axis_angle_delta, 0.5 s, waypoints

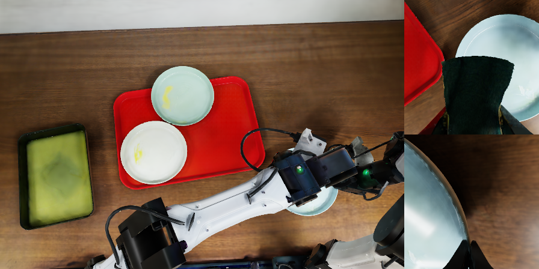R 206 -346 38, 4 32 -95, -16 -93 -32, 3. L 217 -187 164, 38 -19 -91, -49 -87 -2, 37. Camera 27 26 909, 36 -2 -93, -5 -100 0

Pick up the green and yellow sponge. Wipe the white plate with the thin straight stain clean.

right position: 0.3 -0.1 -1.2; rotation: -0.27 -0.96 0.01 0.5; gripper: 0.0
left position: -0.1 0.0 0.1; rotation: -0.58 0.79 0.19 0.4; gripper: 3.2
